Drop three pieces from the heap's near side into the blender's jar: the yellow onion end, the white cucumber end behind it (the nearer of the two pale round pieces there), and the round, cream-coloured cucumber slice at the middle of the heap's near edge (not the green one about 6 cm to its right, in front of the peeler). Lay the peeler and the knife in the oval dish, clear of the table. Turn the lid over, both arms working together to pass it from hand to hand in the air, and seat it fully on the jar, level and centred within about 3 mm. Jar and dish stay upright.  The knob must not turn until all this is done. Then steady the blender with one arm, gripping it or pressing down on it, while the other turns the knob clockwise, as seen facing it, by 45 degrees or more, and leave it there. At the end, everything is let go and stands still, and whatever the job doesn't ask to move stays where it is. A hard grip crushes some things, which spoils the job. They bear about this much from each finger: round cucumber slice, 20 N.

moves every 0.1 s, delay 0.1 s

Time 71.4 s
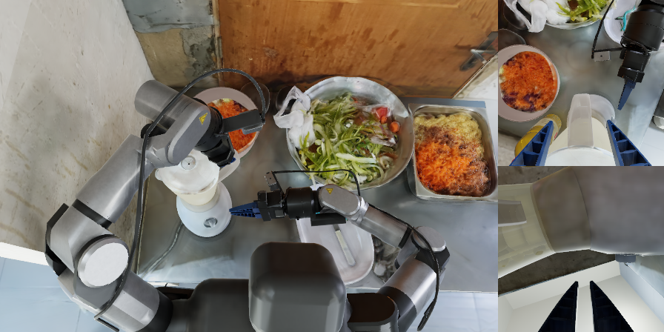C570 R488775310402519493520596479012e608743278 L490715337531594514535503406054e437651271

R495531492497499498500 L502526501497498500500
R497518496 L502515500
R498511497 L501510499
R499505499 L501504499
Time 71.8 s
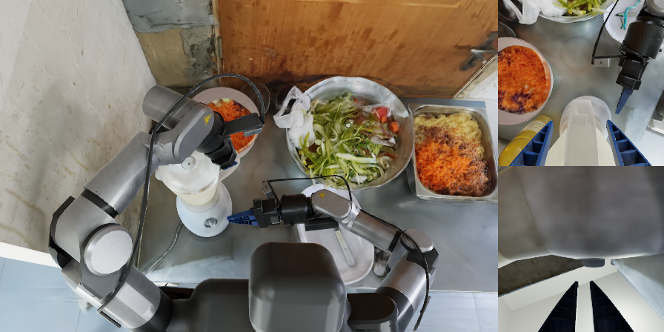C570 R486783308402521492522595477012e605747277 L490722337531594513536501407054e438652273

R500503499 L500502499
hold
hold
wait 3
R496502499500500500522 L499501500499500500460
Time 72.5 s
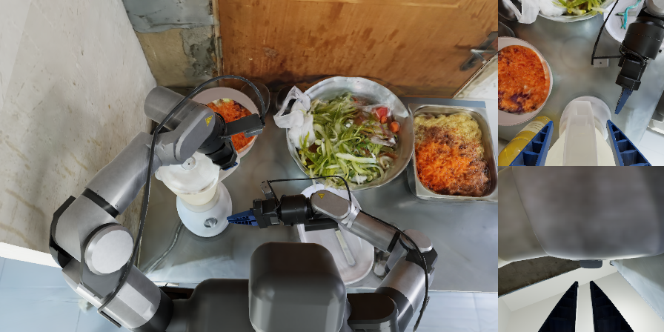C570 R486784308402521492522595477012e604748277 L490722337531594513536500407054e438652274

R492503499500500500522 L500500500500500500460
R486505499500500500513 L501500500500500500460
R482505499 L501499500500500500472
R482505498 L500500500500500500472
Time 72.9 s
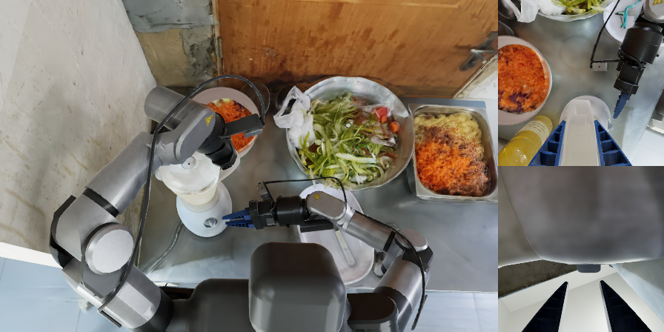C570 R481786307403521492522595477033e601750278 L490723337531594512537500407029e438652274

R483505499 L500501500500500500472
R488503500 L499501499
R492501500 L499502499
R497500501 L499502499
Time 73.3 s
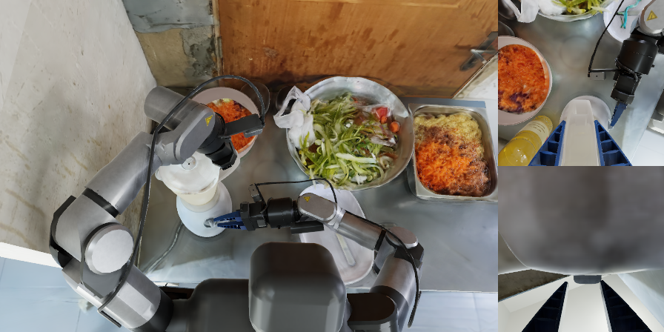C570 R477787306402521492522595477034e598751279 L490723337531594512537500407029e438652274

L499502499
L499502499
L499502499
L499502499
L499502499
L499502499
L499502499
R498500500 L499502499
R497500499 L499502499
R493500497 L499502499
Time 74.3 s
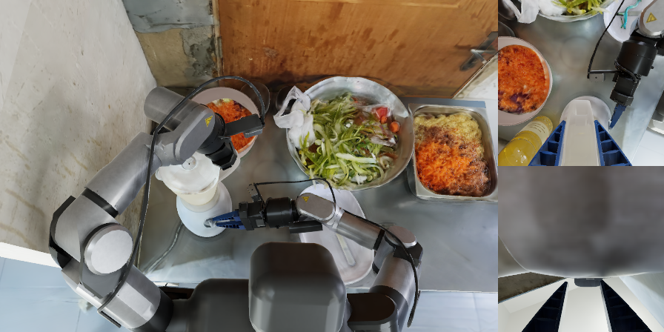C570 R476787307403521492522595477034e597751280 L490723337531594513537500407029e438652273

R491499496 L499502499
R490498495 L499502499
R490497495 L499502499
R489495496 L499502499
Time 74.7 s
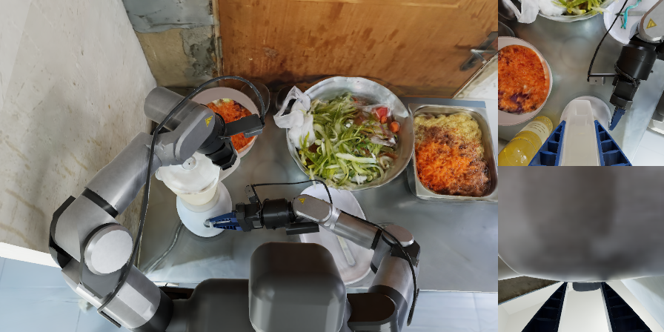C570 R473788306403522492523595477034e595752281 L490723337531594513537500407029e438652273

R489493497 L499502499
R491493498
R493493499
R498496500
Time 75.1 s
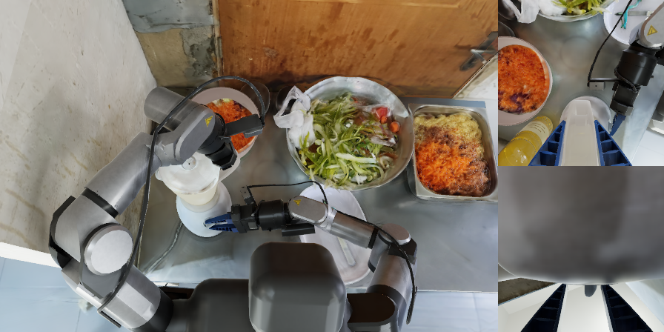C570 R470787305403522492523595477035e594752281 L490723337531594513537500407029e438652273

R502497500
R509499500
R514501500
R518500500
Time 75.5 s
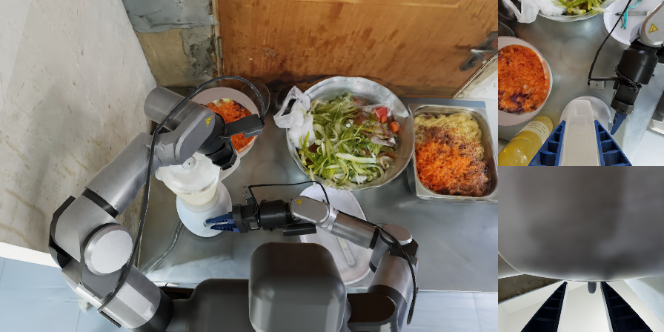C570 R473787305403521492523595477035e596751280 L490723337531594513537500407029e438652273

R519497500
R514497501
R509497500
R504497499
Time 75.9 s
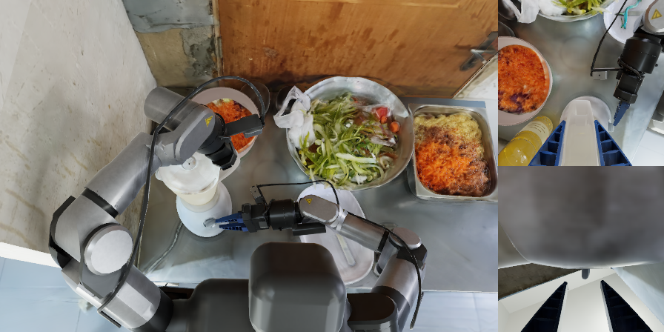C570 R479787305403521492523595477035e600750279 L490723337531594513537500407029e438652273

R501498499
R500499498
R500499498
hold
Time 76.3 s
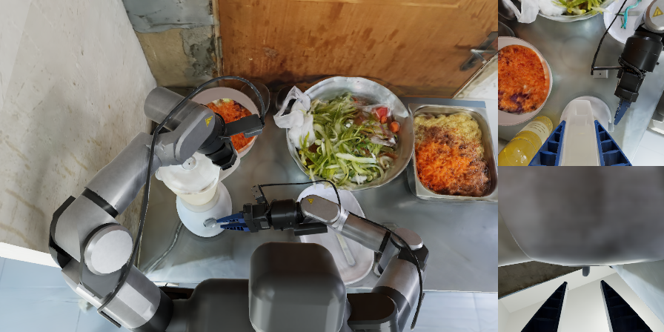C570 R479786305403521492522595477035e601750278 L490723337531594513537500407029e438652273

hold
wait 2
R505499501500500500511 L499501500500500500532
R509498501500500500511 L500500500500500500532
R521496502500500500506 L500499500500500500527
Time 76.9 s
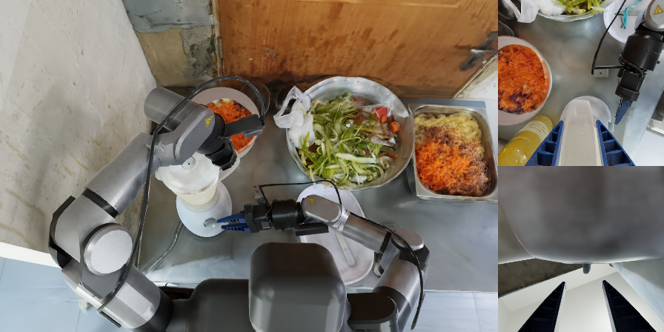C570 R481786305403521492522595477044e603749277 L490723337531594512537500407053e438652273

R530494502 L500498500500500500507
R530495504 L497490499
R524495503 L495481499
R514497502 L493462499
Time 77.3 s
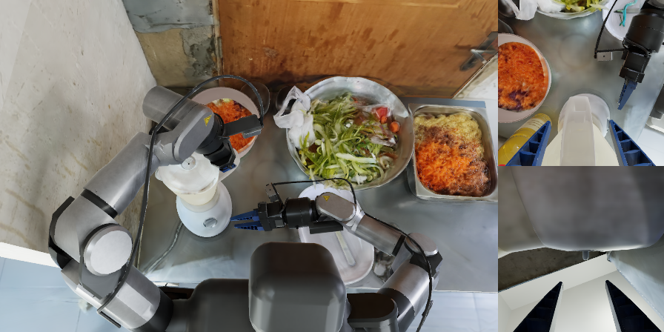C570 R492783306403521492522595477045e608747274 L489720336530595512537500407059e438652273

R508499502 L491449497
R503500500 L495458498
L498474499
L500488500
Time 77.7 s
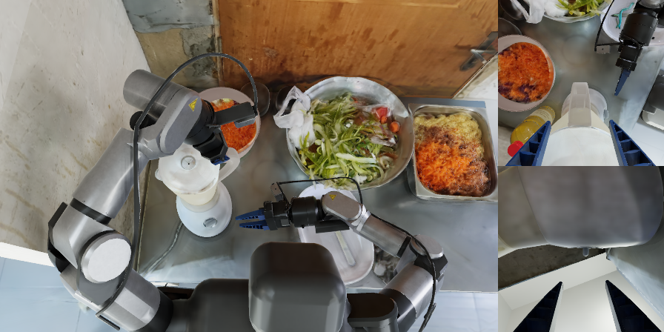C570 R494783306402521492522595477045e610746273 L485705335530595512537500407059e438651271

L501494501
L501498500
hold
L501498500
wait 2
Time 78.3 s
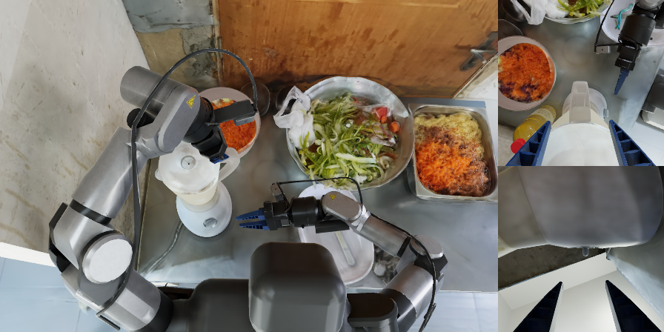C570 R494783306402521492522595477045e610746273 L485704335531594512537500407059e439651271

hold
hold
hold
hold
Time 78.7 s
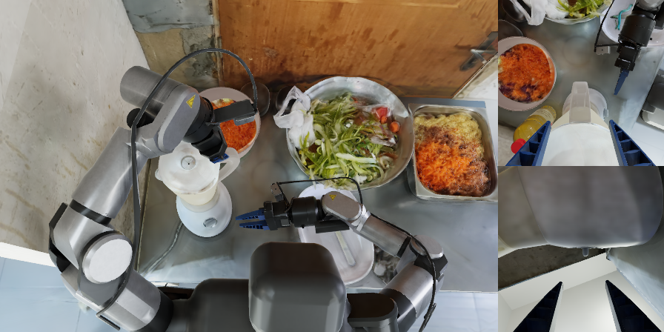C570 R494783306402521492522595477045e610746273 L486704335531594512537500407059e439651271

hold
hold
hold
hold
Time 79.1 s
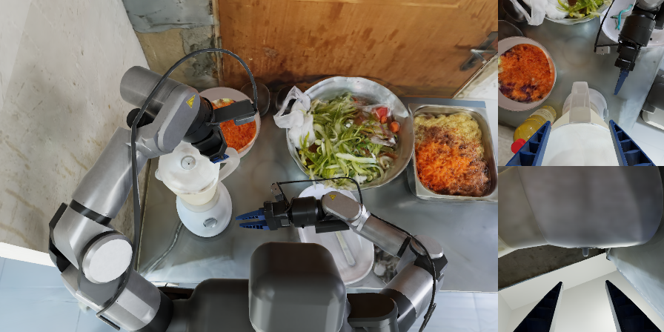C570 R494783306402521492522595477045e610746273 L486704335531594512537500407059e439651271

hold
hold
hold
hold
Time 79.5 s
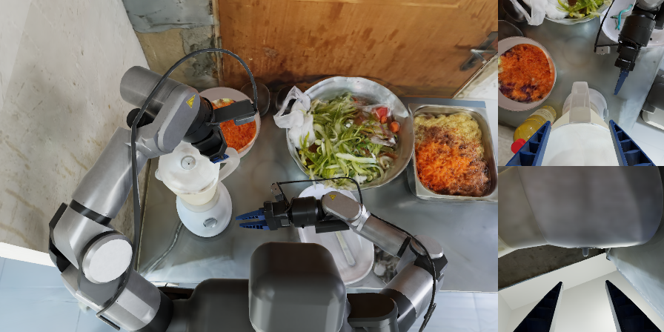C570 R494783306402521492522595477045e610746273 L486704335531594512537500407059e439651271

done
